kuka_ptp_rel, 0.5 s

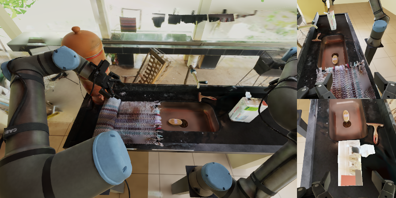R joints -131 -125 -50 -114 108 -130, 455 -768 277, -2 46 -89, 100 -6 -6, 88. L joints -62 -74 -100 -129 52 137, 355 164 388, -10 -76 -64, -99 13 0, 88. Camera -97 21 894, 63 0 -78, 2 -100 2

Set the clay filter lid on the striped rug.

R: PTP_REL {A1 -0.01, A2 -0.03, A3 -0.15, A4 0.15, A5 0.00, A6 -0.01}
L: PTP_REL {A1 1.40, A2 -1.23, A3 5.96, A4 1.34, A5 -0.50, A6 -9.07}
